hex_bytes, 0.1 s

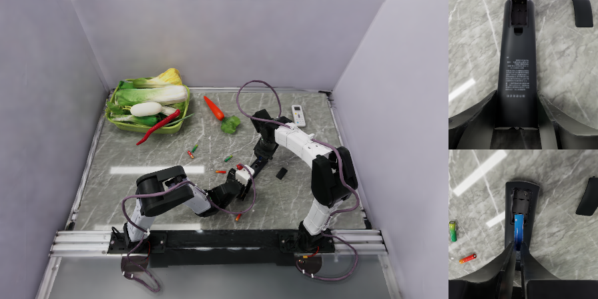R 174 871 501, 11 96 27, 84 6 -54, 9. L 104 935 422, 59 34 73, 78 0 -62, 47. Camera 953, 2 85 52, 100 -2 0

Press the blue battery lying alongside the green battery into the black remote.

7F87F282A7F5807814FFF7E47FC7FA7FD7D8807FAB
